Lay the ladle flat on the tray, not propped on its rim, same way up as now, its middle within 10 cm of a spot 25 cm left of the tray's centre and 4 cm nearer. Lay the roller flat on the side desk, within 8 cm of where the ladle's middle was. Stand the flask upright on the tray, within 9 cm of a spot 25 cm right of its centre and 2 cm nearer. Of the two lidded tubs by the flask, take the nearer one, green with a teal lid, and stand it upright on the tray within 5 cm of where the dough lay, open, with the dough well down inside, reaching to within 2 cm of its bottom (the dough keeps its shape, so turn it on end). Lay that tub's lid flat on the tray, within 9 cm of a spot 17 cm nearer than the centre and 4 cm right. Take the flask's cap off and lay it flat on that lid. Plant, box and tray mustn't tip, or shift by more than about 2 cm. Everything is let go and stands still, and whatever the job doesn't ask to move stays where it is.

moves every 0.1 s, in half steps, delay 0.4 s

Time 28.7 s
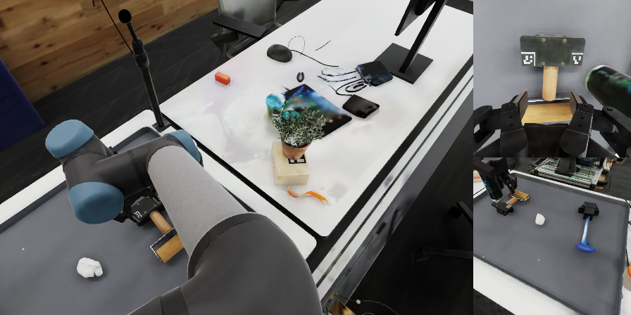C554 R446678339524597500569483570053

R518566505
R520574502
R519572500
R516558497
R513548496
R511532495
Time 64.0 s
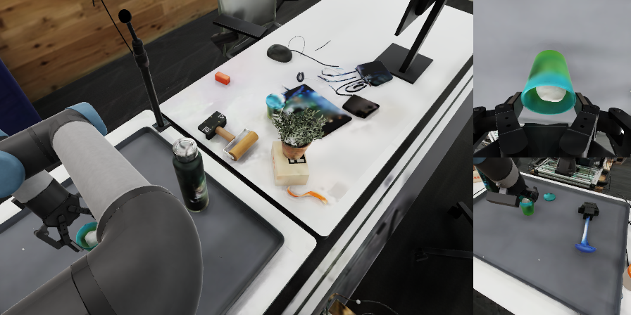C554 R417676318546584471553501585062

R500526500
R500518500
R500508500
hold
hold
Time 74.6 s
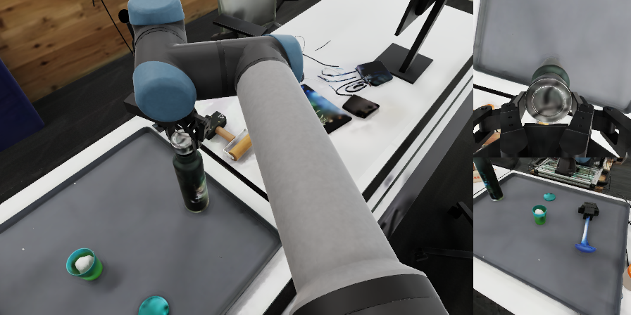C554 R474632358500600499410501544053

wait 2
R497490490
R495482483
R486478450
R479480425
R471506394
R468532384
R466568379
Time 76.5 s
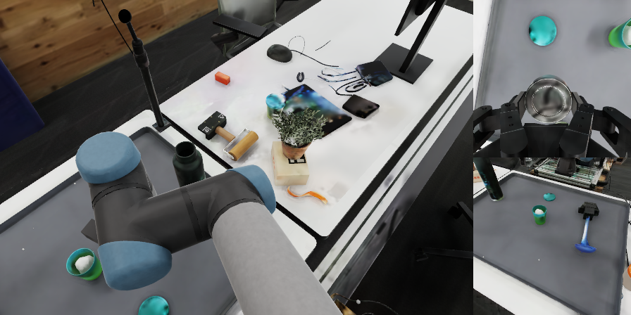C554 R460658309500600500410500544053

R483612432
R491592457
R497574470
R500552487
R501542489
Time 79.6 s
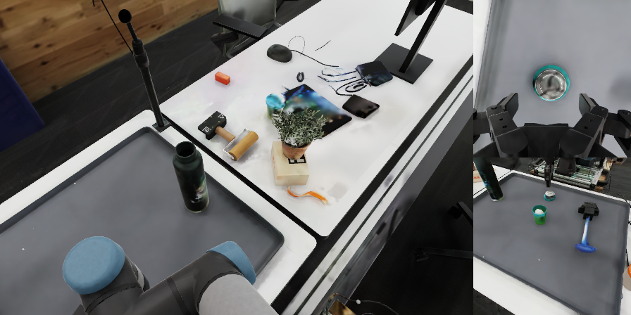C554 R453680284501600499411501545075

R499494503
R499496503
R499496503
R499496503
R499496503
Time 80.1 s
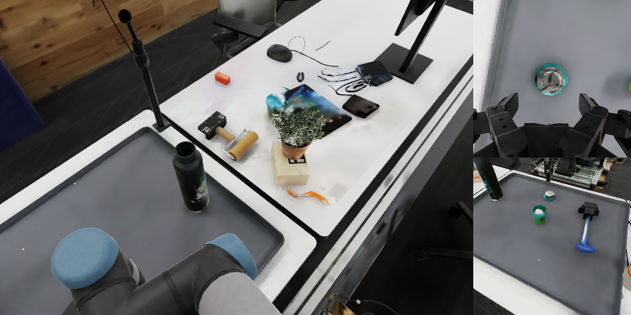C554 R453674284500600499411501545075

hold
hold
hold
hold
hold
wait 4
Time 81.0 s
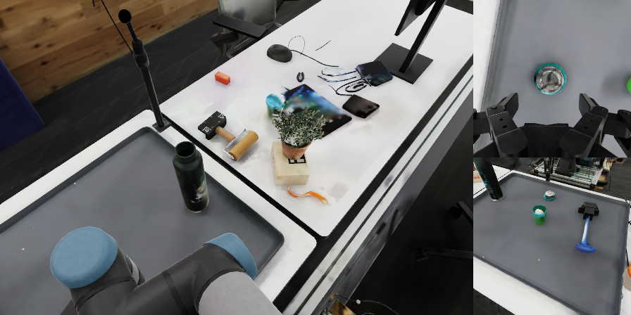C554 R453673284500600499411500545075

hold
hold
hold
hold
hold
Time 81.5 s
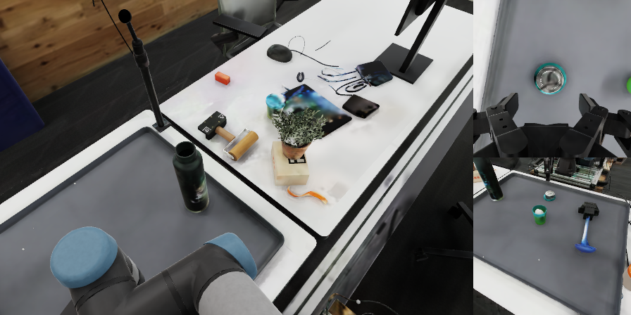C554 R453673284500600499411500545075

done
